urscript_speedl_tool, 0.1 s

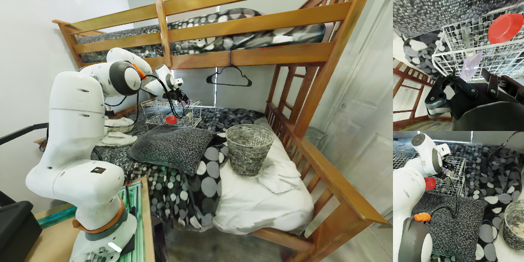R -128 269 1017, 33 83 45, -81 0 58, 79. Camera 620, -2 48 88, 100 5 0

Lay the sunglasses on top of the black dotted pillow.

speedl(in_tool([0.000, 0.000, 0.000, 0.00, 0.00, 0.00]), a=5)
rq_move(42)
